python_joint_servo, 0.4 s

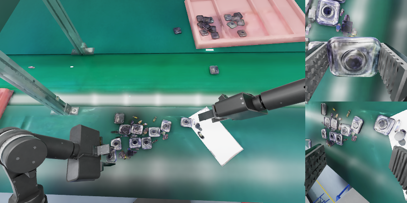R joints -65 98 99 -90 31 114 0, 536 -123 157, 0 63 -78, 15 -77 -62, 66. L joints -97 -114 103 -117 -4 122 58, 421 205 86, 1 -44 -90, -97 -22 10, 47. Camera 367 45 636, 43 3 -90, 2 -100 -2
right.servo_j([-1.126, 1.711, 1.721, -1.570, 0.539, 1.991, 0.000])
right.gripper.move(0.066)
left.servo_j([-1.701, -1.996, 1.804, -2.038, -0.074, 2.136, 1.005])
left.gripper.move(0.047)

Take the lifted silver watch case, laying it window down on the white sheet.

right.servo_j([-1.306, 1.790, 1.962, -1.518, 0.870, 1.951, 0.119])
right.gripper.move(0.059)
left.servo_j([-1.722, -2.007, 1.652, -1.927, -0.525, 1.933, 0.883])
left.gripper.move(0.031)
